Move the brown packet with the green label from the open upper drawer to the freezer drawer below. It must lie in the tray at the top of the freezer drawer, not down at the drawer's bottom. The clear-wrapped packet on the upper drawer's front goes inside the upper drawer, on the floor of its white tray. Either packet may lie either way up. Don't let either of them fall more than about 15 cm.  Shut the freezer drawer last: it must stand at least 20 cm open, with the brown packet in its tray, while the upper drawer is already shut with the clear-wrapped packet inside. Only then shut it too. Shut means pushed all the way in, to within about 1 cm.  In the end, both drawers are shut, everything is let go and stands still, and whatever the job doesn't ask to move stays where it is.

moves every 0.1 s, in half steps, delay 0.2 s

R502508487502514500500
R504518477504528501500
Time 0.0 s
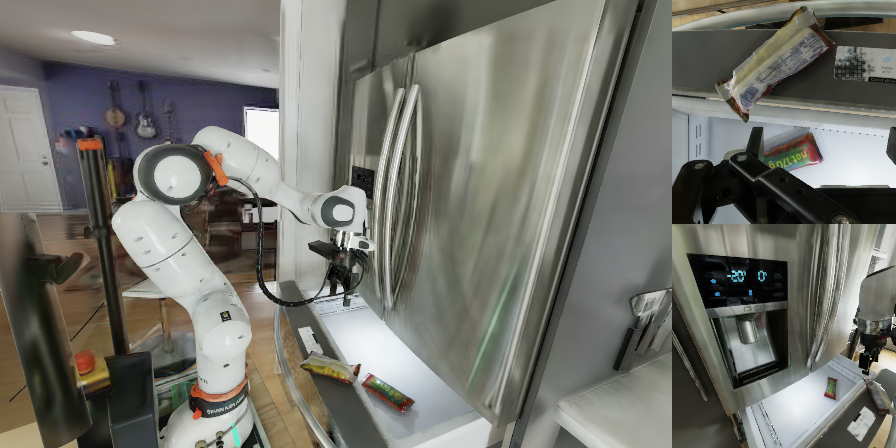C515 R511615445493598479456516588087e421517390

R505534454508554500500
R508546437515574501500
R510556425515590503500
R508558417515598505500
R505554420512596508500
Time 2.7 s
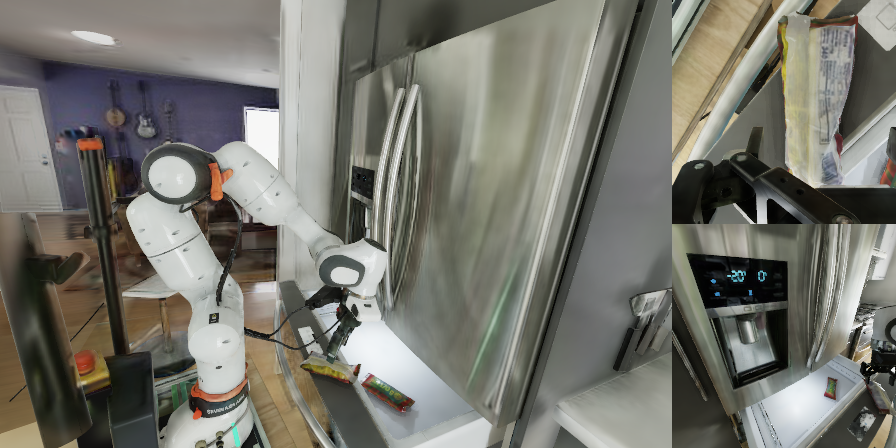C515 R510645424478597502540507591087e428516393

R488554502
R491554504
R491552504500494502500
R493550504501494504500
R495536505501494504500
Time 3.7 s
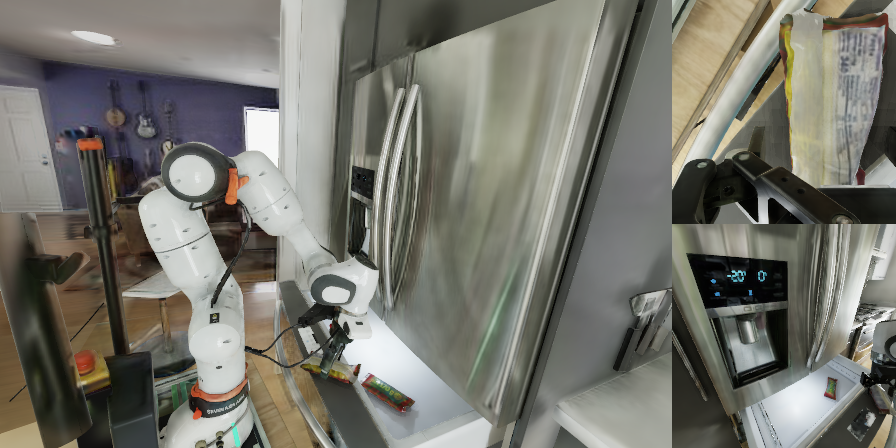C515 R507656424478598502540507591072e433515395

R502508502500496502460
R502506502500496502460
R502504502500498502460
R502504502500498502460
R502504502500498502460
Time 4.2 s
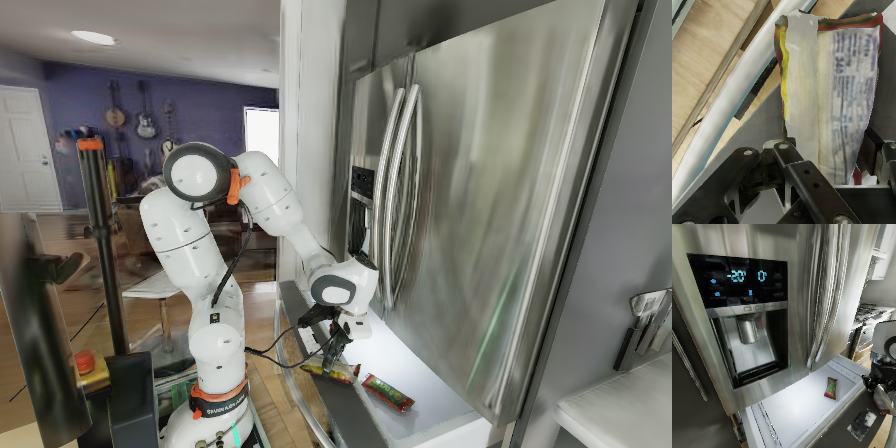C515 R507657424478598502539507592047e434515395

R502504502500498502460
R502504502
R502504502
R502504502
R500504502
R500504500
R500504500
R500504500
R500504500
R500504500
R500504500
R500504500
R500504500
R500474498
R499444494500500500490
R497424507502492498490
R498408519501486496490
R498428553504466489490
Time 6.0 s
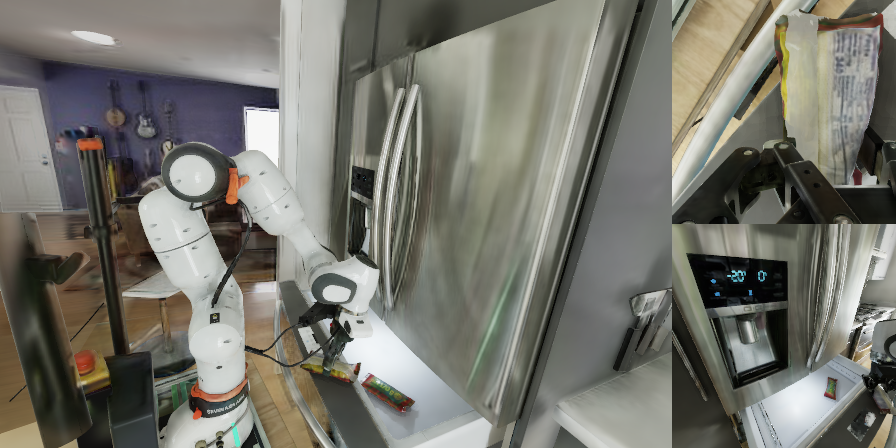C515 R507652425478598502537506593047e431515394

R498454582503450485490
R497476611503434483490
R503488628502424481490
R509492637502420481490
R513494640501418484490
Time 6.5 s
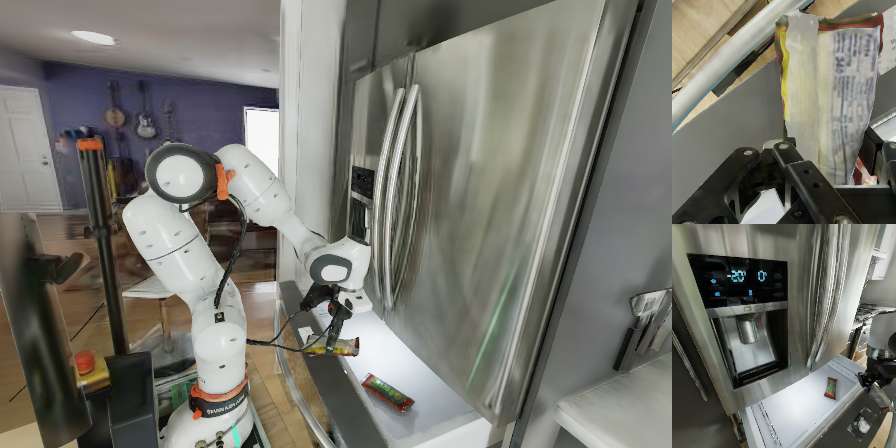C515 R506646440487599499508502600047e427516393

R519496639497416484490
R525498638493416483490
R527498639491414483490
R528500641489414484490
R528500643487414484490
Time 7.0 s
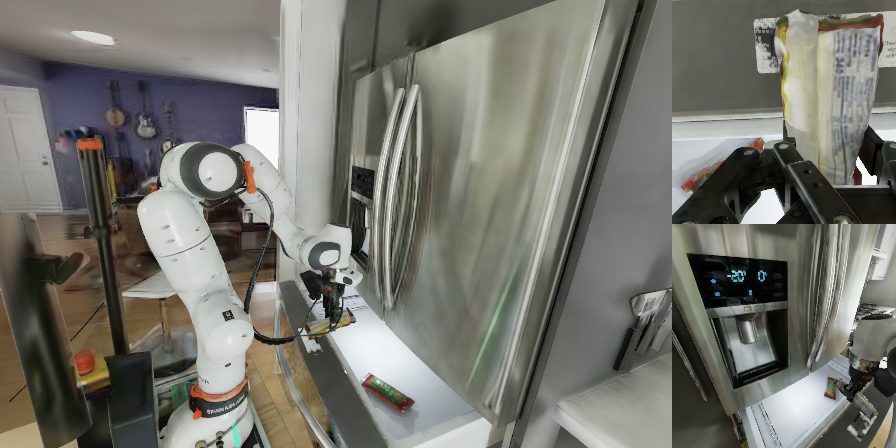C515 R506646466500600496457504590047e434515399

R530500645483416485490
R531498649481416485490
R532498651479418486490
R532498651477418486490
R534498650473420487490
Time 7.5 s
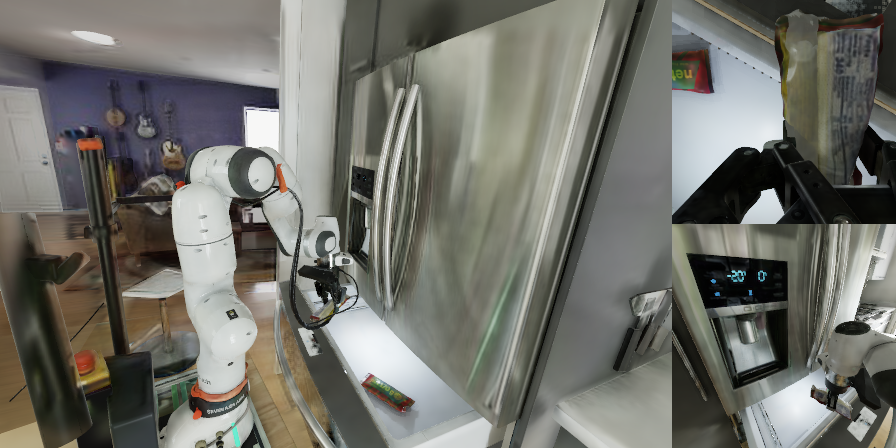C515 R507646493514599492418516555047e446517412

R542530643471428487490
R553562634471434489490
R564608606474450491490
R571642582476462492490
R575654561480472494490
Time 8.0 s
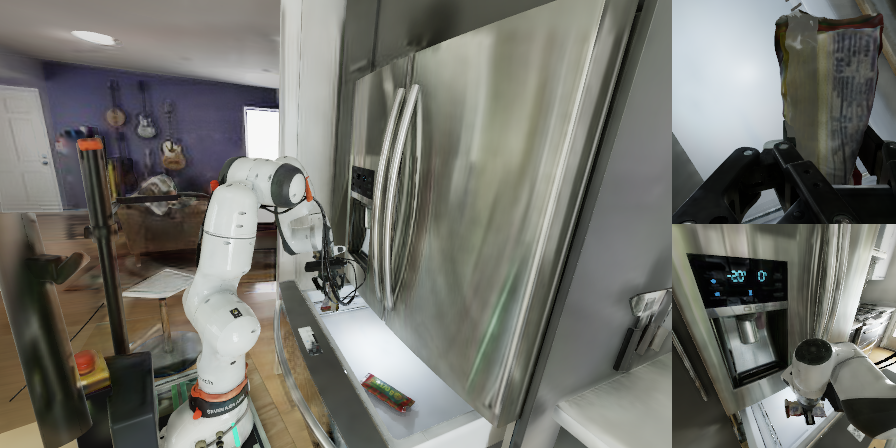C515 R509653517525596488404526510047e461526429

R577654552482478493490
R572634547488482492490
R566614544492486491490
R556588536496490491490
R548568527498492490490
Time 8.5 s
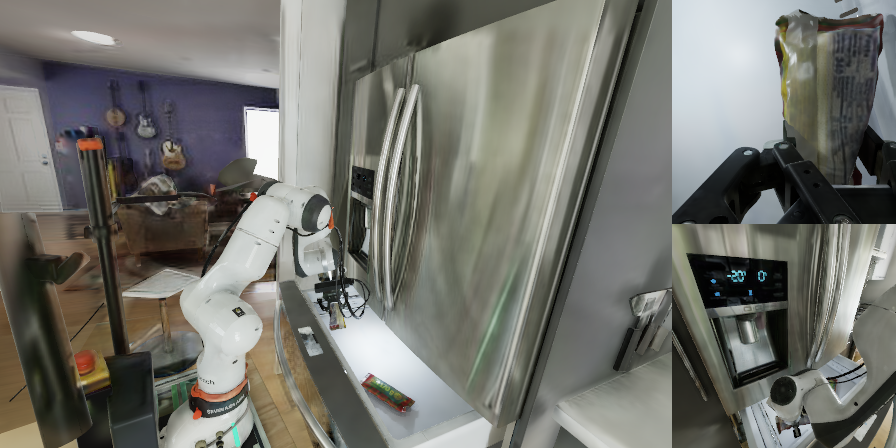C515 R516682524526595482403526494047e475543446

R543552520498494490490
R540544515500496490490
R537524513500498490490
R535508511502500489490
R533504510500500490527
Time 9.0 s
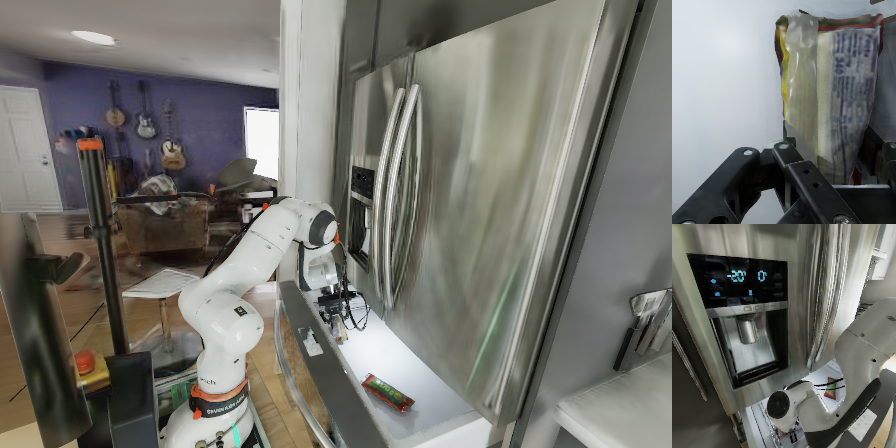C515 R518694526527595481404525491047e479552453

R530506506500500490527
R530506506500500490527
R529506504500500490522
R524502506500500492513
R515496505501500494505
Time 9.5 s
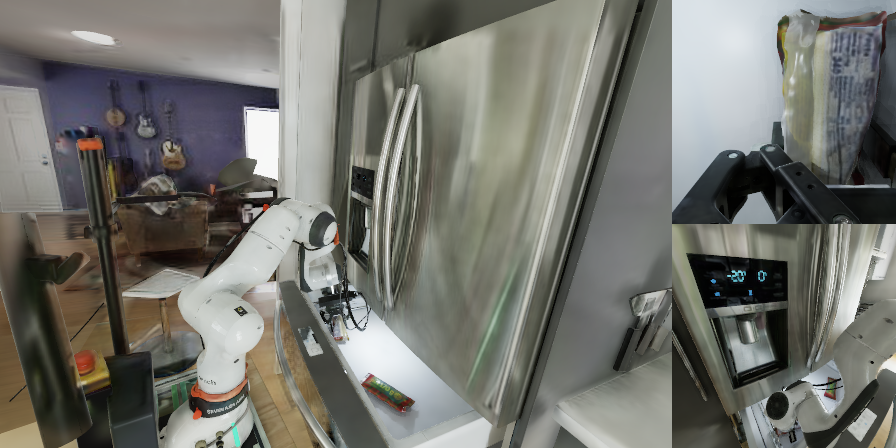C515 R520696527529594481404527490069e479553454

R507492503
R502494500
R500496498
R499496496
R499496496
